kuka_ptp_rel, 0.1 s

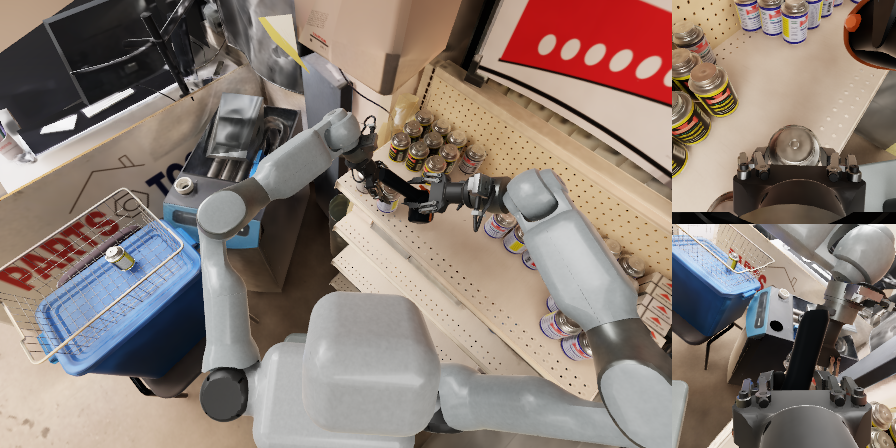R joints -59 -54 32 102 92 8 -56, 466 -160 221, 38 65 -65, 90 -11 42, 53. L joints 128 81 -103 -56 -62 28 69, 552 -141 85, -8 -58 -81, -99 17 -2, 65. Camera -13 -2 945, 47 2 -89, 5 -100 0

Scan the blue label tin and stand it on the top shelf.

R: GRIP(12.6)
L: PTP_REL {A1 0.12, A2 0.30, A3 0.26, A4 0.34, A5 -0.29, A6 0.26, A7 -0.27}
L: GRIP(23.9)
